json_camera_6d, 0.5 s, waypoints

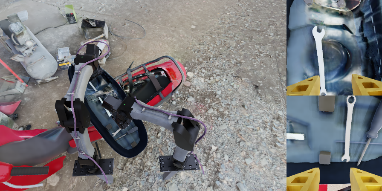R -124 137 859, -24 36 90, 66 74 -12, 31. L -295 -116 929, -30 12 95, 74 -60 31, 33. Camera 1530, 1 -55 -83
{"right": {"position": [-0.124, 0.137, 0.859], "rotation": [0.710, -0.567, 0.418, 0.662, 0.740, -0.120], "gripper": 0.031}, "left": {"position": [-0.295, -0.116, 0.929], "rotation": [-0.605, -0.791, -0.089, 0.738, -0.599, 0.312], "gripper": 0.033}}

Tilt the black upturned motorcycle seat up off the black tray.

{"right": {"position": [-0.110, 0.145, 0.860], "rotation": [0.709, -0.581, 0.400, 0.681, 0.712, -0.171], "gripper": 0.030}, "left": {"position": [-0.296, -0.080, 0.932], "rotation": [-0.611, -0.791, 0.030, 0.733, -0.550, 0.400], "gripper": 0.032}}
